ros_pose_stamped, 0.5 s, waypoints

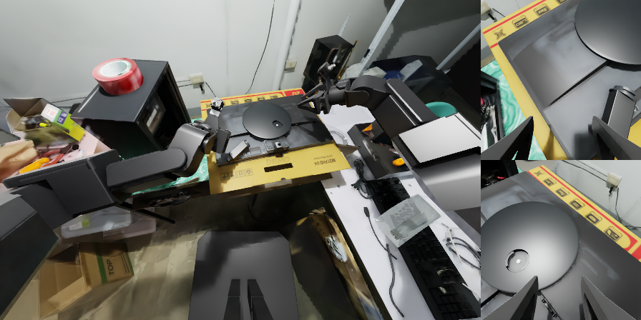R 678 -202 244, 40 71 -58, 88 -47 3, 41. L 539 100 223, 67 -18 -72, -36 -93 -10, 57. Base. Camera 218 27 626, 49 0 -87, 1 -100 1
right_pose: {position: {x: 0.6778, y: -0.2017, z: 0.2440}, orientation: {x: -0.760, y: -0.461, z: -0.399, w: 0.224}}
right_gripper: {position: 0.0413}
left_pose: {position: {x: 0.5388, y: 0.1001, z: 0.2227}, orientation: {x: 0.908, y: -0.189, z: 0.373, w: 0.024}}
left_gripper: {position: 0.0570}
base: {forward: 0.0000, left: 0.0000, turn_left: 0.000}

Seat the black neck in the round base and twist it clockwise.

right_pose: {position: {x: 0.7009, y: -0.1760, z: 0.2427}, orientation: {x: -0.728, y: -0.512, z: -0.374, w: 0.259}}
right_gripper: {position: 0.0423}
left_pose: {position: {x: 0.4956, y: 0.0467, z: 0.2197}, orientation: {x: 0.849, y: -0.327, z: 0.386, w: 0.150}}
left_gripper: {position: 0.0567}
base: {forward: 0.0000, left: 0.0000, turn_left: 0.005}
